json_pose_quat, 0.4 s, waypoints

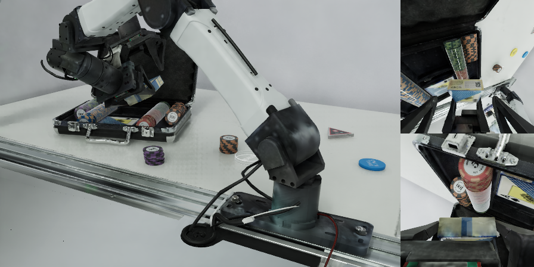R 249 44 98, 86 -14 -50, -11 89 -44, 64. L 314 75 139, -12 -44 -89, 10 -90 43, 93. Camera -497 -514 318, 84 44 -32, 47 -88 1
{"right": {"position": [0.249, 0.044, 0.098], "rotation": [0.472, -0.161, 0.850, -0.169], "gripper": 0.064}, "left": {"position": [0.314, 0.075, 0.139], "rotation": [0.223, 0.972, 0.037, -0.069], "gripper": 0.093}}

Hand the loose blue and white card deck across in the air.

{"right": {"gripper": 0.024}, "left": {"position": [0.310, 0.068, 0.125], "rotation": [0.223, 0.971, 0.038, -0.073]}}
